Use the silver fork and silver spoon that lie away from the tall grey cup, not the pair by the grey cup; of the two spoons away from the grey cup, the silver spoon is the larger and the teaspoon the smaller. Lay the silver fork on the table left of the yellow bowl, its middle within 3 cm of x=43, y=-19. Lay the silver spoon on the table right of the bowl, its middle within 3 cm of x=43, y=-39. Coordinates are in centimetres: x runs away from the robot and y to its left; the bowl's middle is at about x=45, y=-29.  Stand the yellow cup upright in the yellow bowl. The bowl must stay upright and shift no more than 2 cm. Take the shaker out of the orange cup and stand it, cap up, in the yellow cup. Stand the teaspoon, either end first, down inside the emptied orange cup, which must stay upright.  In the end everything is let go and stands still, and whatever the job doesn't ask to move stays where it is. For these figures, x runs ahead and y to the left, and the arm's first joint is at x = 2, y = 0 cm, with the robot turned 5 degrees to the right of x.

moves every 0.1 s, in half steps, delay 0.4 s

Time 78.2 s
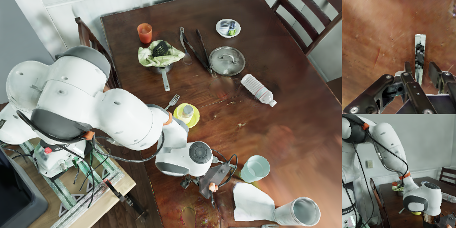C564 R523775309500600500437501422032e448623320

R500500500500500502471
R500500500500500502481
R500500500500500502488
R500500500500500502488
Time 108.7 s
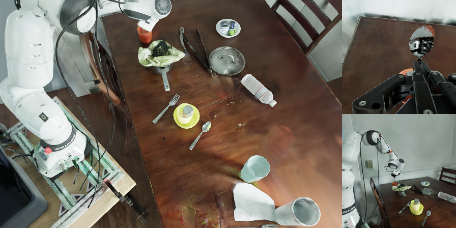C564 R465734502468570564589500545006e427620386

R500530502
R500560502
R502576504
R505590507
R507588511
R510572515
R513560521
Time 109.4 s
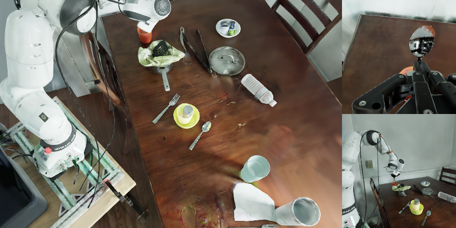C564 R464737501468571563590501544006e427620387

R515548524506500497494
R517540524506500497494
R517536524506500499494
R517534522508500499494
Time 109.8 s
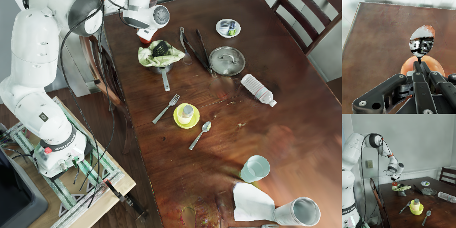C564 R463748499468572561590502544006e430624390

R517532522508498499494
R517532522508498499494
R515532522506498499494
R515528522506500499494
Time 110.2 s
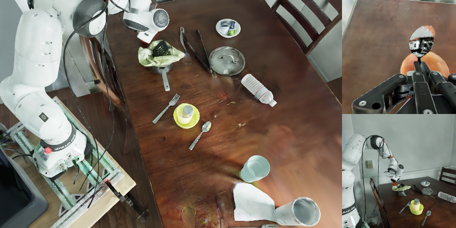C564 R463753499468573561590502544006e431627392

R515526520508500499494
R515522520508500497494
R515518520508500497494
R515514520506500497519
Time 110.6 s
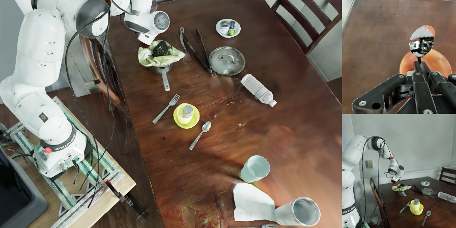C564 R463755500468572561590502545006e433628393

R515512520506498499519
R514512518506498499518
R514514518506498499509
R512514515
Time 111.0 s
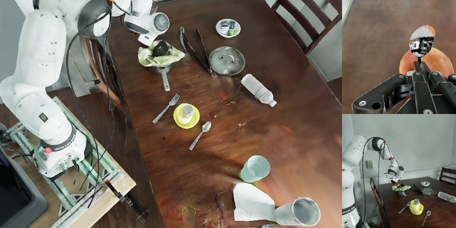C564 R463757500468572561590502544006e433629393

R509512511
R505506507
R500500504
R496496502
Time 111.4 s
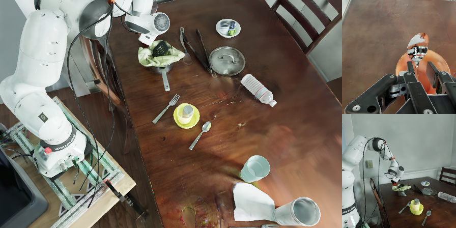C564 R464757501468572562589501545025e434630394

R496494499
R496494497
R498496496
R498496496
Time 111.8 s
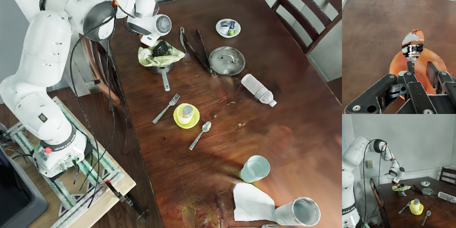C564 R466759502468571563589500545025e436633394

R498496496
R498496496
R498496496
R498496496
R498496496
R498496496
R498496496
R497498494
R495498495
R495500495
R497500494
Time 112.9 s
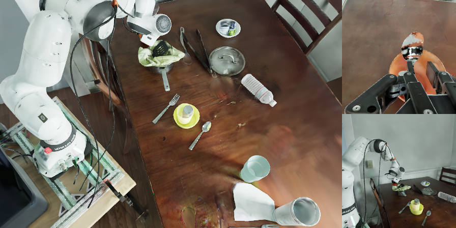C564 R465759503468571563589500545025e435633394

R498500496
hold
hold
hold
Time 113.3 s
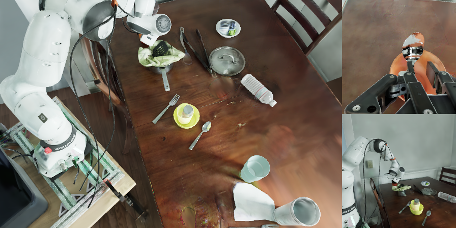C564 R465758502468571563589500545025e435632394

hold
R505476493
R508452487
R511418478
R512392470
R513378462
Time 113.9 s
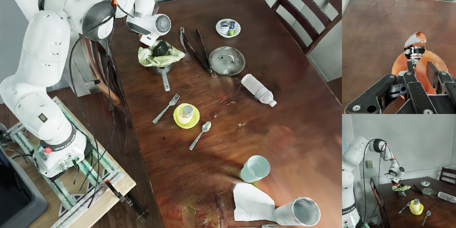C564 R465758502468571563589500545025e435631394

R513374456
R505412461496498499540
R498454470494498499540
R493490479494498499540
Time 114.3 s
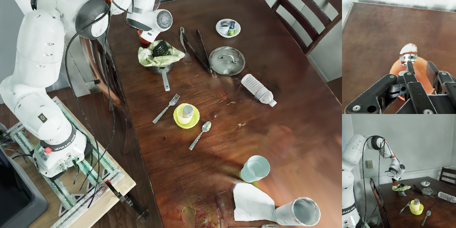C564 R467747501468569565590500544025e432626390

R494510487494498501540
R497514492494498501540
R501512496494498501533
R504506500496498499523
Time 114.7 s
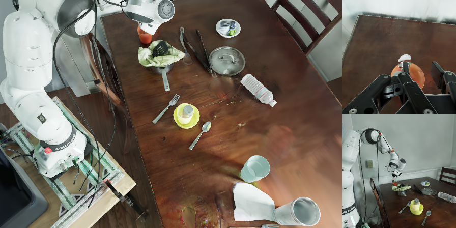C564 R469732497469569565590499544042e428618383

R504504501498498500514
R505502505500500500505
R505502505
R503500508
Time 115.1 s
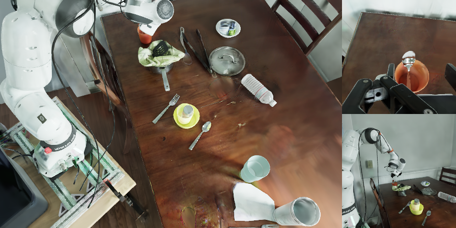C564 R468733495468570564590500544079e427617383

R503500508
R503500508
R501502508
R501502506
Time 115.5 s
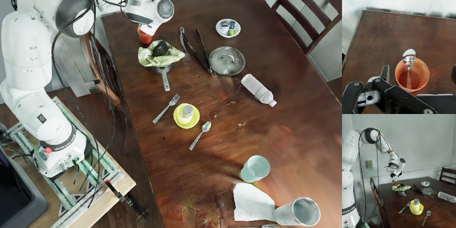C564 R468734495468571563589500545088e427617383

R500502504
hold
hold
hold
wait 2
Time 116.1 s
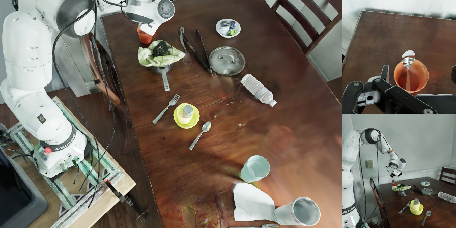C564 R468734496468571563589500545088e428618383

hold
hold
hold
hold
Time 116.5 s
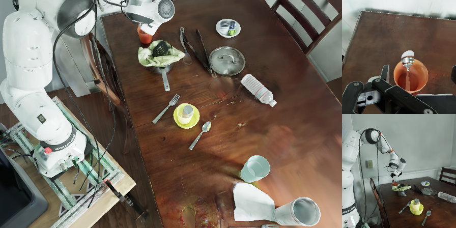C564 R468734496468571563590500545088e428618383

hold
hold
hold
hold
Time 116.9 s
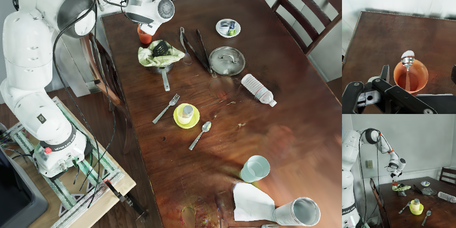C564 R468734496468571563589500545088e428618383

hold
hold
hold
hold
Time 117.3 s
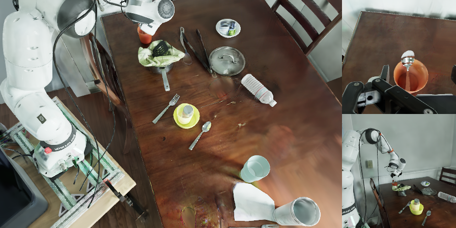C564 R468734496468571563589500545088e428618383

done
